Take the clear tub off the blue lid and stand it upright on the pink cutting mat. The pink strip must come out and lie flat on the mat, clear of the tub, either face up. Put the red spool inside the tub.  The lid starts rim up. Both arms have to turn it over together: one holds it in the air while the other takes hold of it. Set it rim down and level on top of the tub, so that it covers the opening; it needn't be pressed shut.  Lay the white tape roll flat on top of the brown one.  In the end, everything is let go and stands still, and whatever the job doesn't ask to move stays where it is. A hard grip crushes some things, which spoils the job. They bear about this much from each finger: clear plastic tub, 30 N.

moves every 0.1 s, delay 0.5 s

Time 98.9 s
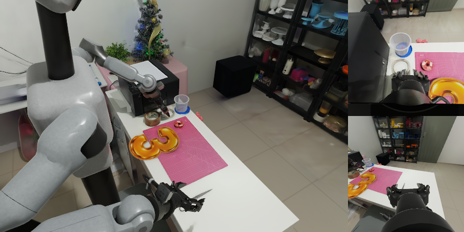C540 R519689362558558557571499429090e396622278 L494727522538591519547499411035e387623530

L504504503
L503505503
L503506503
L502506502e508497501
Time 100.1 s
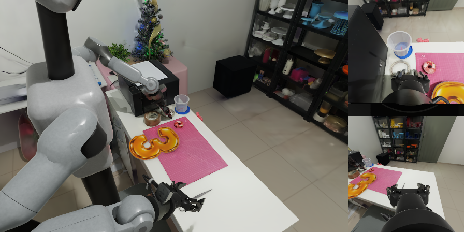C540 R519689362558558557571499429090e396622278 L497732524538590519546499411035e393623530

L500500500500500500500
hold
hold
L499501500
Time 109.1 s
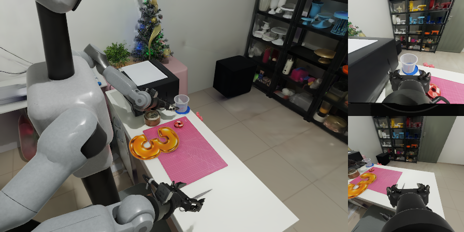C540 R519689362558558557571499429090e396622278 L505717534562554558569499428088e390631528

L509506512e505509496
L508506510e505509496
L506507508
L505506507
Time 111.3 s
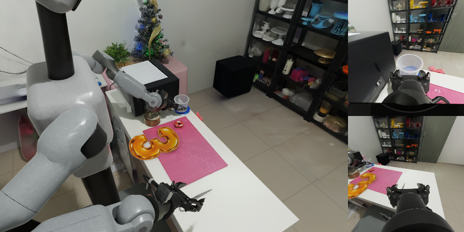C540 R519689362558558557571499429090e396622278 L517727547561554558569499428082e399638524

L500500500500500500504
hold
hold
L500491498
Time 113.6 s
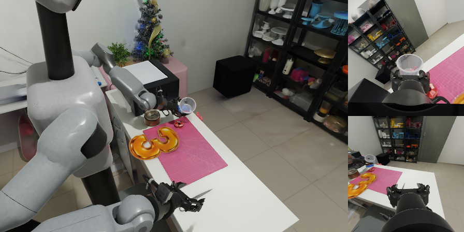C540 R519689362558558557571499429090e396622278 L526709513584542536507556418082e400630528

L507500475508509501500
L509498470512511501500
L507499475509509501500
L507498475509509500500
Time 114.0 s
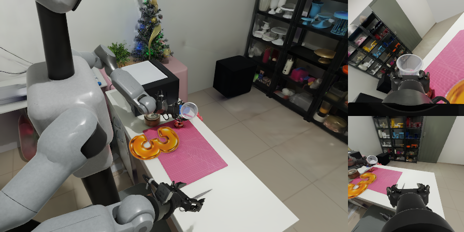C540 R519689362558558557571499429090e396622278 L529709501587539529494567426082e404632526

L509498470512511500500
L508499474508508500500
L507499476509508500500
L509499472513511500500
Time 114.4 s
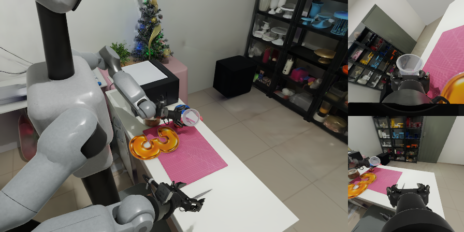C540 R519689362558558557571499429090e396622278 L531710490590537522484576437082e410632525

L508499476509509500500
L507499478509508499500
L509499473513511499500
L510499464515514499500
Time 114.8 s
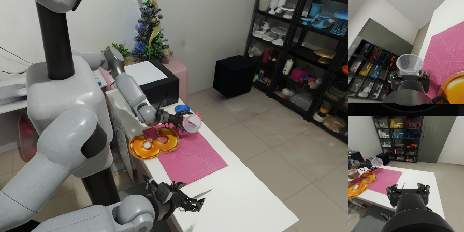C540 R519689362558558557571499429090e396622278 L533710480593534516477584451082e416633523

L510498468516513498500
L509500471516513497500
L509501471515513497500
L506501486509507498500
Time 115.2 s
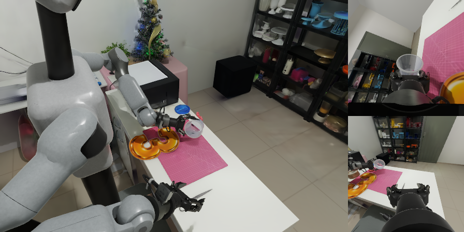C540 R519689362558558557571499429090e396622278 L536710467595532507472590468082e423632520

L505500487509507498500
L505500485512509497500e523488490
L505499486510508497500e522488490
L505499490510507497500
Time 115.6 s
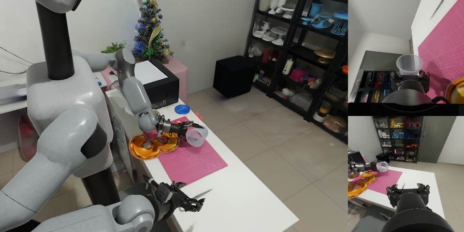C540 R519689362558558557571499429090e396622278 L538710454596528495472596494082e433630516

L504500491510507497500
L504500490509507497500
L503499495506505498500
L503499496507505497500
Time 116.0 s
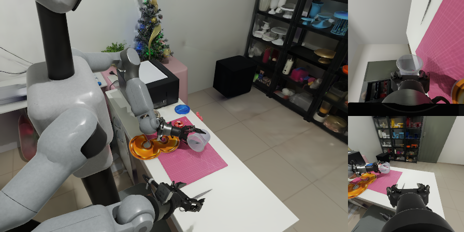C540 R519689362558558557571499429090e396622278 L540711448596526488475597509082e441627512

L503499495508506496500
L503500493510508497500
L503500498508506497500
L503499499512505496500
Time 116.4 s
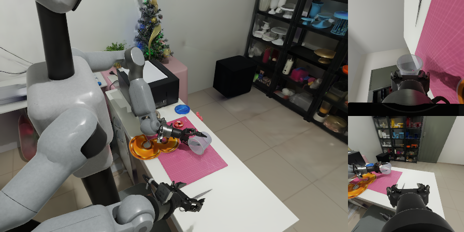C540 R519689362558558557571499429090e396622278 L540711445596524483480596522082e448623508

L501501499516506495500e553469433
L502497495518511495500
L501501504511506498500
L502499505504502499500
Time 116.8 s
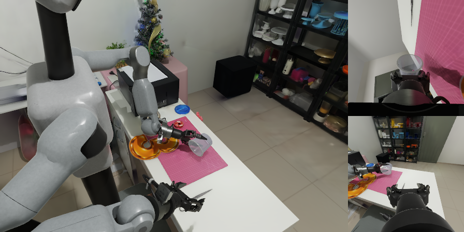C540 R519689362558558557571499429090e396622278 L541712442595521477487593533082e458617498

L502498500
L502498500
L501498500
L501498500
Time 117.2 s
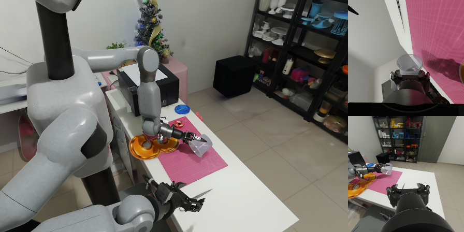C540 R519689362558558557571499429090e396622278 L541713443594521473495586550082e469610484

hold
hold
hold
hold
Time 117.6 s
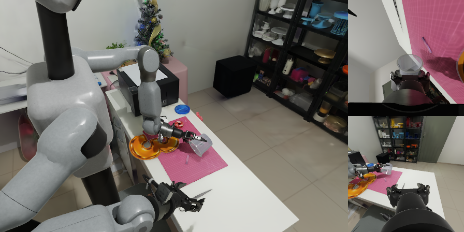C540 R519689362558558557571499429090e396622278 L541713443594521473495586551082e469609483

L500500500492498502500
L500500500484496505500
L500500501476494507500e480509533
L499501500472493508500e473514539
L499501502470492508500
L499501497470493508500
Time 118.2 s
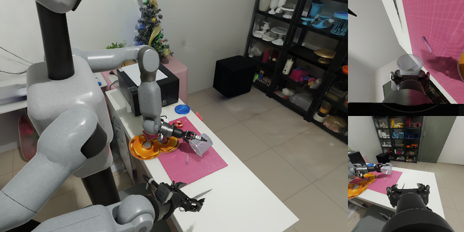C540 R519689362558558557571499429090e396622278 L541712442594521472495588547082e468610486

L499501499475494507500e475515526
L498501500479495506500e474516525
L498501502481492507500
L498501501483490508500
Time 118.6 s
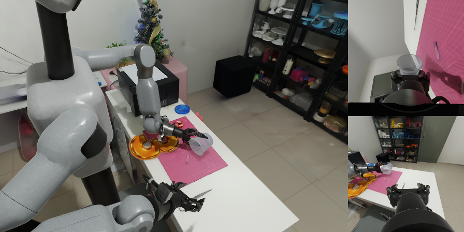C540 R519689362558558557571499429090e396622278 L542711443594521472482598511082e461613496

L496502501484491508500
L494504504484493508500e481507516
L493506508484493508500e478508517
L493507511484492508500
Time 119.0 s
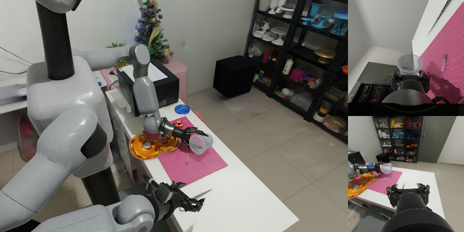C540 R519689362558558557571499429090e396622278 L542711444594522475472594479082e453617505

L492508510484492508500
L491507512484492508500
L490508513484492507500
L491508514485492507500e477509513
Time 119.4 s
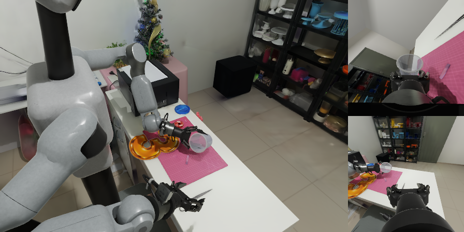C540 R519689362558558557571499429090e396622278 L541712446594528480466583455082e447619510

L490509514485491507500e475510513
L491507515484490506500
L490507513484491506500
L490507514485491507500
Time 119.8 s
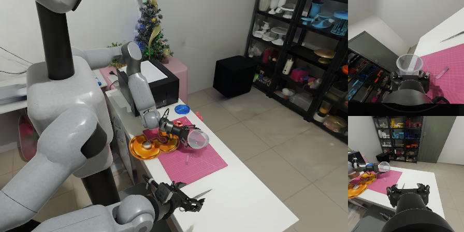C540 R519689362558558557571499429090e396622278 L538714452592534484464566435082e440621515

L491507513485490506500
L493507511485490506500
L492508509485490506500
L494506509485490505500e479511505
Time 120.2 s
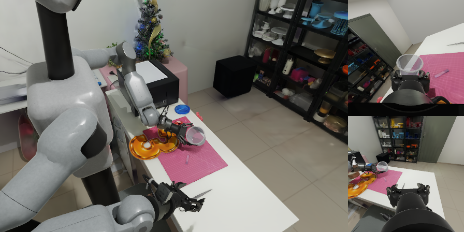C540 R519689362558558557571499429090e396622278 L535717459591541488468547418082e432623519

L494507506485490505500e480513504
L494508507485489505500
L497506503487490504500
L498506502488491504500
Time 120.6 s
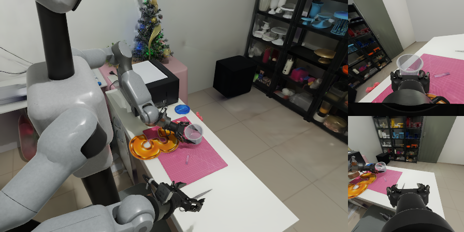C540 R519689362558558557571499429090e396622278 L533720465588547492477526406082e425625522

L499506499493495502500
L500507501
L499508500
L499506499
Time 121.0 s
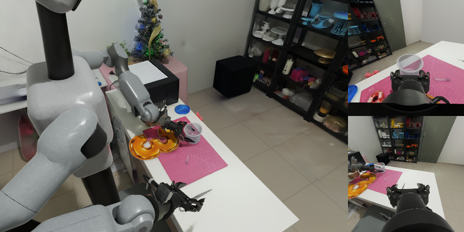C540 R519689362558558557571499429090e396622278 L531723468585552495491506401082e420628523

L499506499
L499508499
L498506499
L498503499
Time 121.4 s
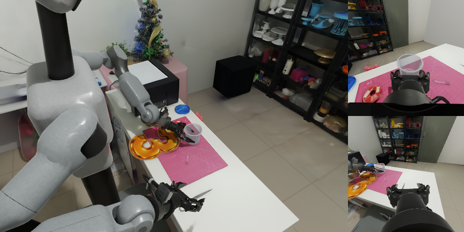C540 R519689362558558557571499429090e396622278 L531725469585553496495500400082e419630523

L499502499
L499502498
L498502499
L498502499
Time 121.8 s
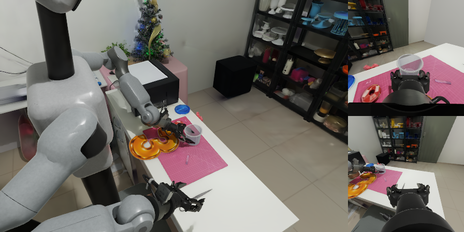C540 R519689362558558557571499429090e396622278 L531727469585553496495500400082e420631522

L499501499
hold
hold
hold
L499501500500500501514
L499501500500500501508
L500500500500500500506
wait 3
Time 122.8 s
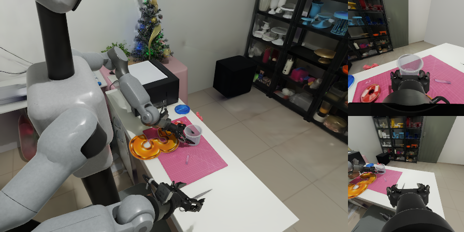C540 R519689362558558557571499429090e396622278 L531727468584553496495499400083e420631522

hold
L493495500
L486490500
L469480501
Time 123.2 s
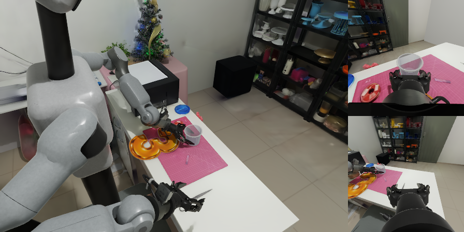C540 R519689362558558557571499429090e396622278 L531728468584554495495499400088e419631523

L458471501
L459474507502505505500
L469479511504511509500e459473513
L486483521506513509500e469475509
L494490524507513510500
L499492525508513510500
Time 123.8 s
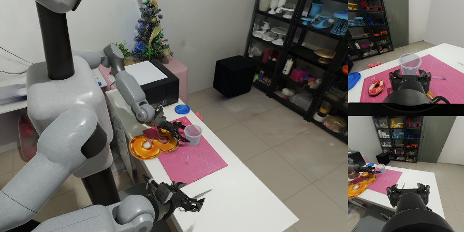C540 R519689362558558557571499429090e396622278 L520721470584553496496500400088e411626526

L499494529508513511500
L498495529508513511500
L499494530509513511500
L500497527509513511500
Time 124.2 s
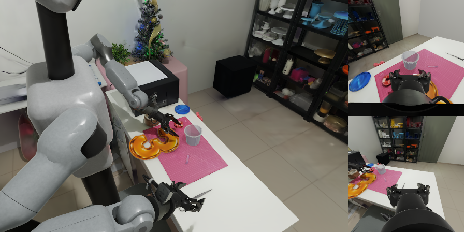C540 R519689362558558557571499429090e396622278 L510716475574566485476505403088e399616531

L503499526508513511500e519485499
L504502525508513511500
L506504525508513511500
L507506523508513511500
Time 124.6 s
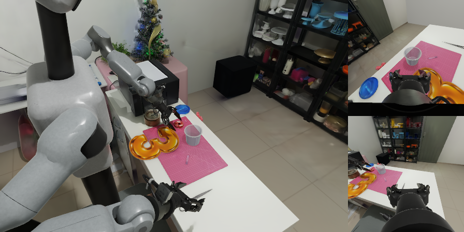C540 R519689362558558557571499429090e396622278 L508715484558579480456510411088e400607532

L509508523509513511500
L509508523509513511500
L509507521508512510500
L507504517505507506500e529488487
